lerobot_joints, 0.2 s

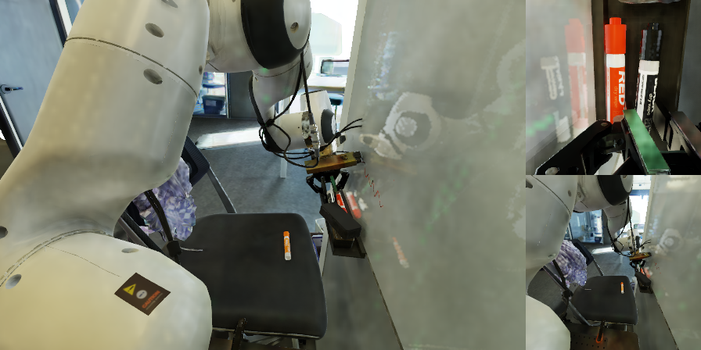R joints -14 35 -9 -99 -15 140 -13, 631 -296 134, 1 -26 -96, -5 96 -26, 20. Camera -119 -180 583, 88 13 -45, 15 -99 1
{"j1.pos": -13.9, "j2.pos": 35.3, "j3.pos": -8.8, "j4.pos": -99.2, "j5.pos": -14.7, "j6.pos": 140.0, "j7.pos": -13.3, "grip.pos": 24}

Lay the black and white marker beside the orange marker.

{"j1.pos": -13.9, "j2.pos": 35.1, "j3.pos": -8.8, "j4.pos": -99.2, "j5.pos": -14.3, "j6.pos": 139.4, "j7.pos": -13.8, "grip.pos": 0}
